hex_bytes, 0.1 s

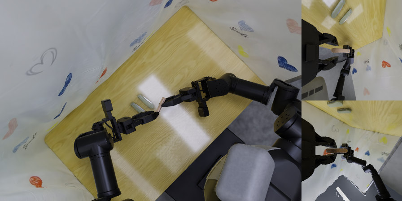R 52 1224 121, -86 -34 -38, 43 -89 -16, 23. L 16 1211 84, 85 36 39, 45 -88 -15, 45. Camera 1412, 0 99 11, 100 0 0

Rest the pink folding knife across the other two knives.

800800800800800800F7C7FE8008238008008007FF
